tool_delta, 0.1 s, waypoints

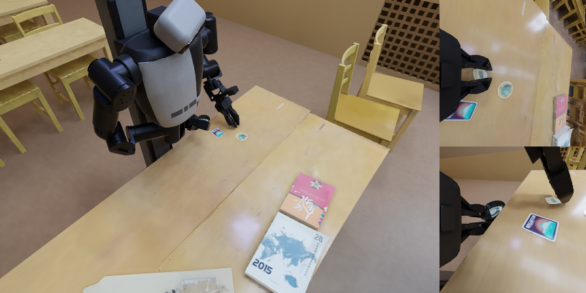R -121 1044 1148, 26 75 61, -29 66 -69, 6. L 92 1004 1110, 53 79 -31, -51 0 -86, 20. Camera 1017, 0 73 69, 100 0 0

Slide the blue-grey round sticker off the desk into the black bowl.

R504491509500500500494 L499501502501500499499
